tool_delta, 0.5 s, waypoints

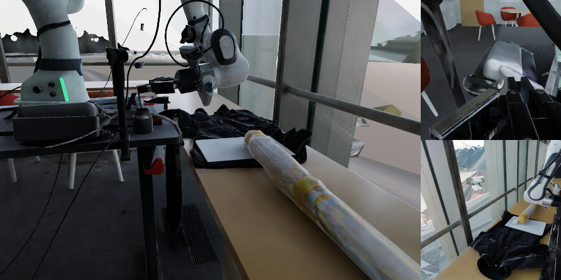R -199 123 812, -92 12 -38, -38 -1 92, 10. Camera 357, 0 32 95, 100 -1 0

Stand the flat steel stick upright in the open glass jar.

R478500502500502501490
